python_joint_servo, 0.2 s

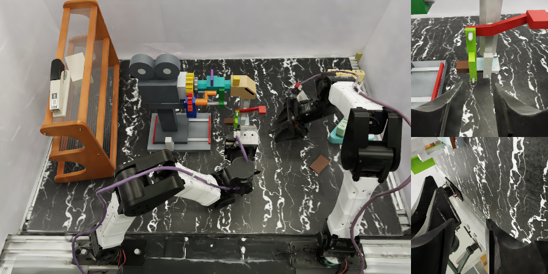R joints -2 114 84 -62 -54 6, 331 -180 112, 0 81 -59, -17 -58 -79, 37. L joints -67 119 60 62 -67 3, 320 -68 127, 100 -2 1, -2 -100 -2, 32. Camera -172 -4 921, 52 4 -85, 2 -100 -4
right.servo_j([-0.040, 1.998, 1.465, -1.091, -0.939, 0.106])
right.gripper.move(0.037)
left.servo_j([-1.175, 2.084, 1.047, 1.089, -1.168, 0.058])
left.gripper.move(0.032)

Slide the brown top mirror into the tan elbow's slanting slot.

right.gripper.move(0.038)
left.servo_j([-1.181, 2.079, 1.047, 1.123, -1.188, 0.087])
left.gripper.move(0.033)
